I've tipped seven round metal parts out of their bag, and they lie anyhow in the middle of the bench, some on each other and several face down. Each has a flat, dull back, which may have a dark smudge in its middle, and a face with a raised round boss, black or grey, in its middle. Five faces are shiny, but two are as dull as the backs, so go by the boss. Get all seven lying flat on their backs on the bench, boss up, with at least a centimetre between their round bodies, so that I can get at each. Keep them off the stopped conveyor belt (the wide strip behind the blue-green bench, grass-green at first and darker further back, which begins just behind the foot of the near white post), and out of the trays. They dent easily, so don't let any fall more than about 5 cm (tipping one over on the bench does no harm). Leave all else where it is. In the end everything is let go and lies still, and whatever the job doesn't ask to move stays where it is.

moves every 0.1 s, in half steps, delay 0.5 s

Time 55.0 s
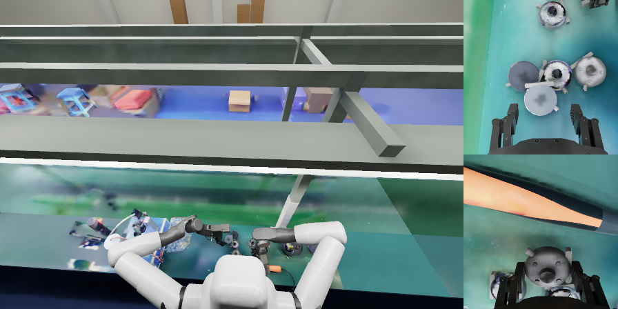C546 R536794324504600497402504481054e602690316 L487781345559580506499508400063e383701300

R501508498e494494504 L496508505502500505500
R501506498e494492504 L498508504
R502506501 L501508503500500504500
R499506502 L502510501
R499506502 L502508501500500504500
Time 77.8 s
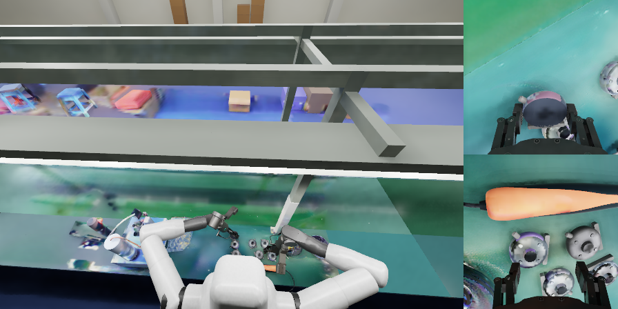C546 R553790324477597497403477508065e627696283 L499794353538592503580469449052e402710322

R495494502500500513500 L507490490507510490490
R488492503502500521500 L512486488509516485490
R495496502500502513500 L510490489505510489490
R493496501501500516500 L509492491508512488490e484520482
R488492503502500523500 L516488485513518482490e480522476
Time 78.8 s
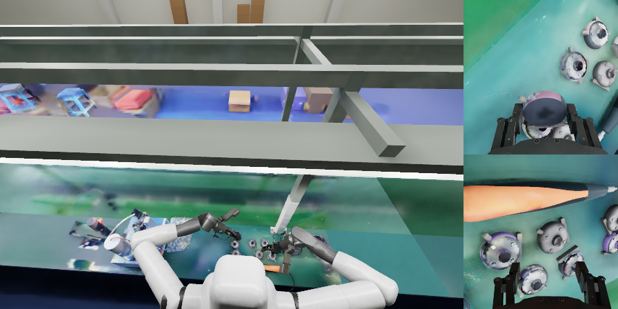C546 R547786325450587499414450506065e630700272 L504785348559581502556461427052e394712315

R488496501502502525500 L514494480518516480490
R489496499502502525500 L516494481519516478490
R489496499500500524500 L516496481519514478490
R489496499500500524505 L513496482519512478490
R487496499500500524505 L515496483519512478490
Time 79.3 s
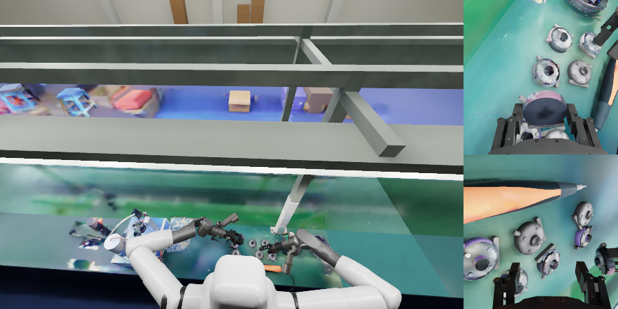C546 R542783326431573501428431505065e631702268 L510782343575566501534463413052e390715310

R487498499500502524500 L514496484518510480490
R487498499502502523500 L515496487518510480490
R487496499501500522500 L515494487518508480490
R487496499501500522500 L514496489517506482490
R494500499500500513500e498514508 L510498493512502488490
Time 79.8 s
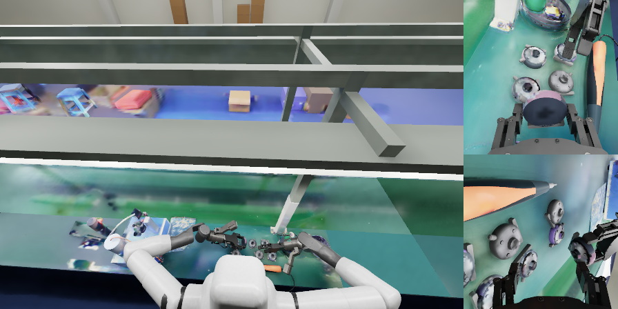C546 R538781327416554502446416504068e631704268 L514779337587549499513476404052e388717306

R493500497500500515500 L507500499508500493490
R488490503502502523500 L507496499509502491490
R492498498501500512500 L505498503507500494490
R493498497499500511500 L503500503503498497490
R489492499501500516500 L505498504504498495490
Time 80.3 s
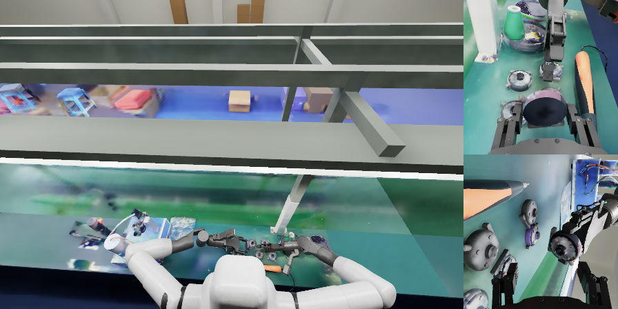C546 R535778327406535504465406502069e630706272 L519777332594533497500491400052e388721305

R492498498500500513500 L505498503506500496490
R492494498501500518500 L509494500510500492490
R490486498501500522500 L512488497516502485490
R488486497501500518500 L516480499516502483490
R487486499500500513500 L520472505516500483490
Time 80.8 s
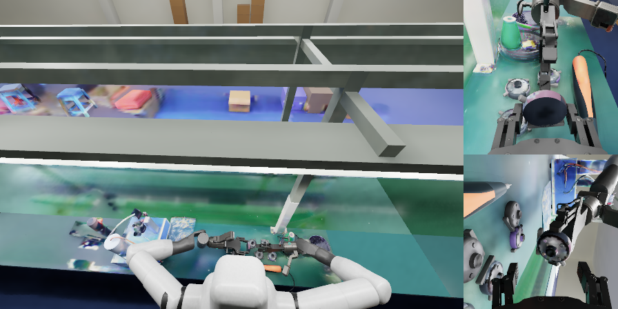C546 R532776327402520505480402501069e629709275 L520776330596527497497497400052e389723306

R492492498500500509500 L512480508509498491490
L503496508
L500500509
L500500509
L500498509
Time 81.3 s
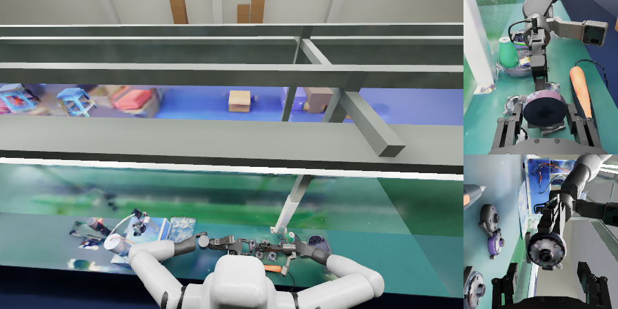C546 R529772327400503505497400500069e628712280 L523772328598517496494509401052e390725306

L500498509
L499500506
hold
hold
hold
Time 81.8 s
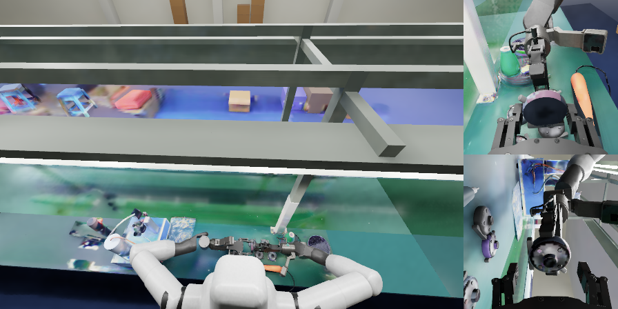C546 R528771327400500505500400500069e628712281 L524771328599515496494511401052e391726307

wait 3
L504500500
L508500497
L514500493
L517498492
L512498492
L511498494
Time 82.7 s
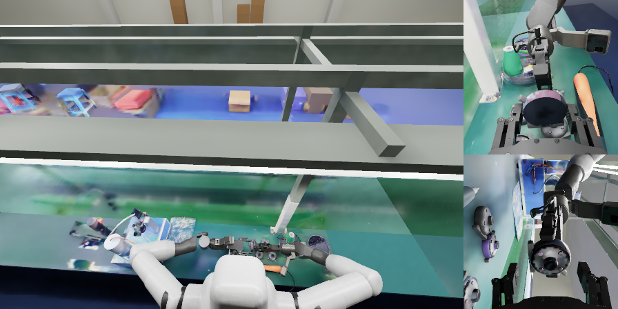C546 R528771327400500505500400499069e628712281 L524771329599515497496512401052e391726306

L515498496
L513498495
L511498496
L512498497
L510498498
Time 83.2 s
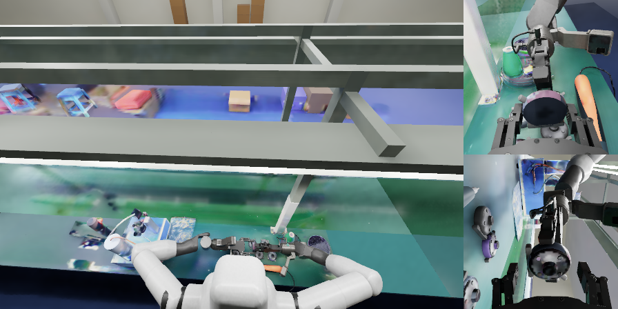C546 R528771327400500505500400499069e628712281 L527771329599515498496512401052e392727308

L505500498
hold
hold
R500500500500500500460
R500500500500500500460
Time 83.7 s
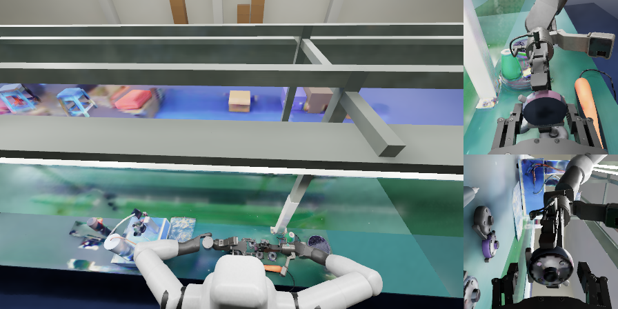C546 R528771327400500505500400499069e628712281 L529771328599515497496512401052e393728309

R500500500500500500460
R500500500501500498460
R500500500501500498460
R500500500500500500460
hold
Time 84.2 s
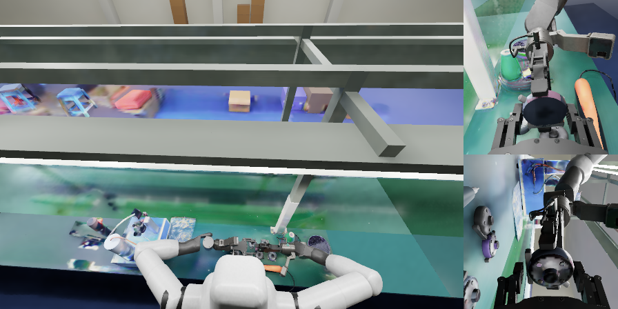C546 R528771327400500505500400499055e628712281 L530771328599515497496512401052e394728309

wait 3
L500498500501502498514
L500498500501502498512
L500500500500500500510
L497504501
hold
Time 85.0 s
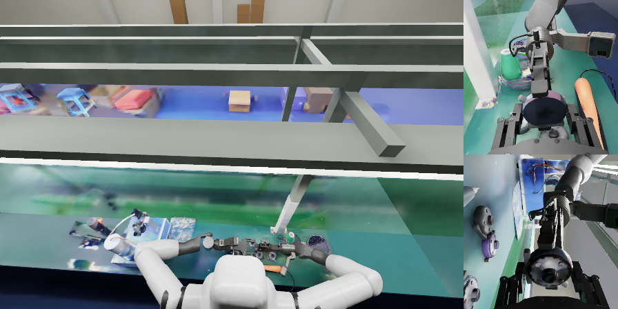C546 R528771327400500505500400499053e628712280 L530771328599515497496512401052e394728309

hold
hold
R506504501 L493502501
R512510499 L487500500
R513514506498508490490 L480498500
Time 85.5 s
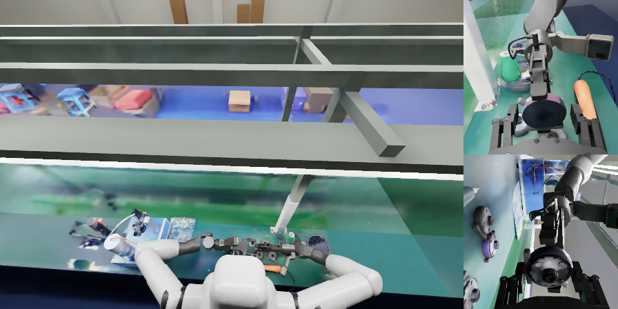C546 R528771327400500505500400499053e628712280 L530770328599514497495512401062e394728309

R514518513497514483490 L476498500
R513510519497520479490 L475500502504500506500
R510510522497524472490 L475500502508502512500
R505504522500526471490 L477500498513504519500
R504502524502524472490 L476504500517504525500
R502500523504522473490 L478502499518506528500
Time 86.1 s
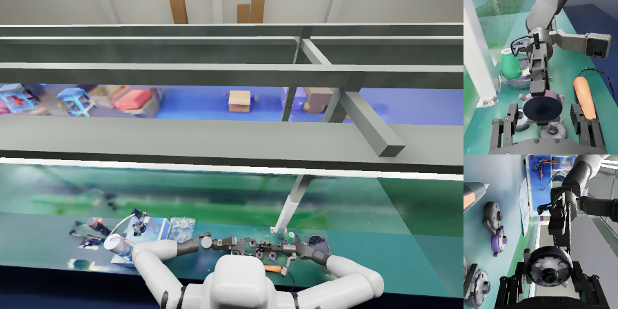C546 R530774328401505509495400500053e628712278 L527771328599514497495512401062e392727308

R502500523504522471490 L478502499518506528500
R501500522503520470490 L480502500519508526500
R500498524504518469490 L480502500518508528500
R501500527503514466490 L482502501518508528500
R500500524503510466490 L483502499518510528500
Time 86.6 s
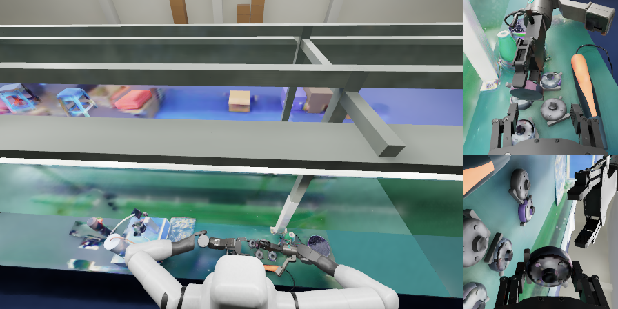C546 R533779335410532530469405506053e631707266 L520773328595531497490520403062e388721305

R497500525501506465490 L486504498516512527500
R497500525496502465490 L486502498516512527500
R496500527494500466490 L486504498515512529500
R498502528492498465490 L486504496513514528500
R498504528487494465490 L486504498513516528500
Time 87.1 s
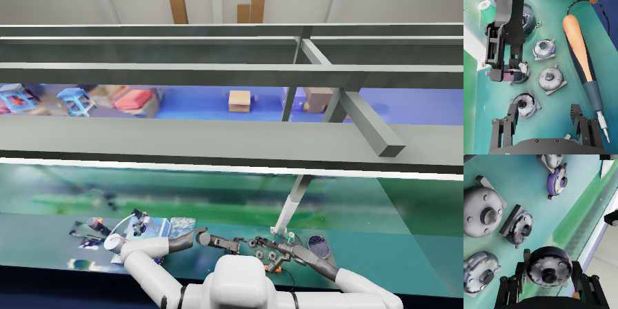C546 R536782341431557545442419513053e631706263 L515775328583556498477530408062e387714306

R501504531485494466490e470496588 L485506500513516528500
R504504530484496468490e464496587 L487506499513516528500
R501508527480496471490 L486508498511516529500
R501510527479496470490 L486508498511516529500
R502508529479498470490 L486508502510514527500e541478535
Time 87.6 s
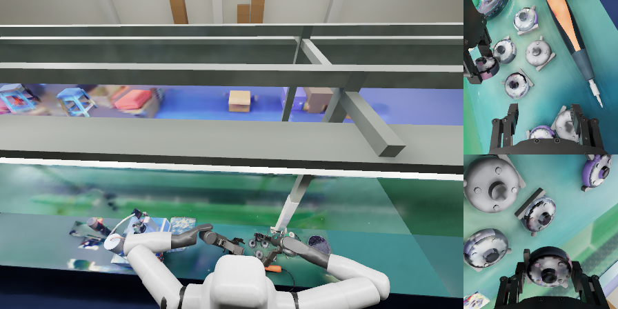C546 R537785347455580540419444520053e628705279 L510778327565576498458533415062e391708312

R502502521488500483490 L493504501506510516500e524490520
R502504519489500486490 L498502504503506508500
R505512513482502481490 L497502503502504510500
R501510518485500484490 L495504502502504510500
R502506514490500489490 L495504502504506511500
